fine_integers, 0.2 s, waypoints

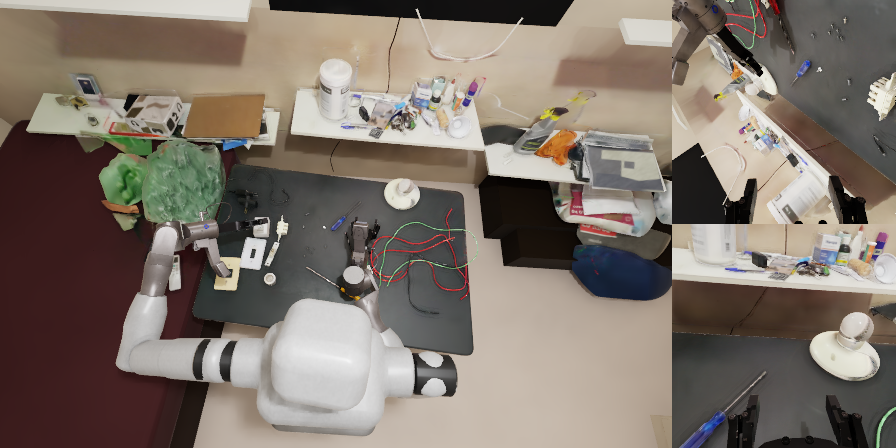R 486 -115 102, 93 -14 -33, -11 -99 10, 64. L 406 240 236, 41 -77 -49, 18 59 -78, 67. Camera 25 -13 1238, 36 1 -93, 6 -100 2
48551,-11451,10224,24502,-501,17213,6375,40599,23995,23554,-460,23755,-12396,6722

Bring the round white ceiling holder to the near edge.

50506,-13695,10364,23842,-1753,17280,6846,40217,23608,23626,793,24038,-11815,6860
